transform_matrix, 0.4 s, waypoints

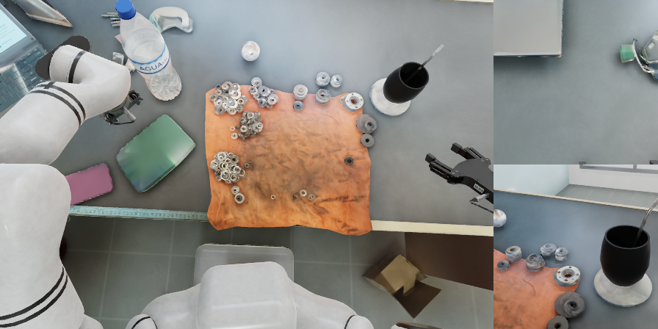R 332 -419 124, 75 32 -57, 37 -93 -2, 62. L 455 306 51, 26 25 -93, 69 -72 0, 62. Camera 168 17 697, 23 -2 -97, 1 -100 2
right matrix: 0.540 0.375 0.754 0.332 0.199 -0.927 0.318 -0.419 0.818 -0.022 -0.575 0.124; gripper: 0.062
left matrix: 0.672 0.693 0.259 0.455 0.647 -0.721 0.248 0.306 0.359 0.001 -0.933 0.051; gripper: 0.062

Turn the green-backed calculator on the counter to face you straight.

left matrix: 0.672 0.701 0.239 0.445 0.660 -0.713 0.235 0.294 0.335 0.000 -0.942 0.041
